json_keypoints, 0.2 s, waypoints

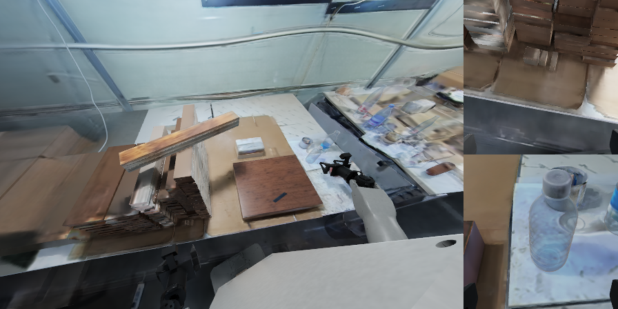R 345 -708 161, 86 -26 -44, -29 -96 0, 89. L 275 202 181, 70 -6 -71, -9 -100 0, 89. Base. Head -25 52. Camera 179 26 824, 57 -26 -78, -42 -91 0
{"right": {"points": [242.0, -676.6, 213.5, 361.1, -656.2, 161.0, 329.3, -760.3, 161.4]}, "left": {"points": [190.8, 209.9, 265.9, 270.4, 147.7, 181.1, 279.9, 256.6, 180.7]}, "base": [0.0, 0.0, 0.000], "head": [-0.434, 0.900]}

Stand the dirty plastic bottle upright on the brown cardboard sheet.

{"right": {"points": [261.4, -701.0, 213.8, 380.5, -680.6, 161.2, 348.8, -784.8, 161.7]}, "left": {"points": [190.8, 210.9, 266.4, 270.6, 148.1, 182.2, 280.4, 257.0, 181.4]}, "base": [-0.4, -0.6, 0.000], "head": [-0.434, 0.893]}
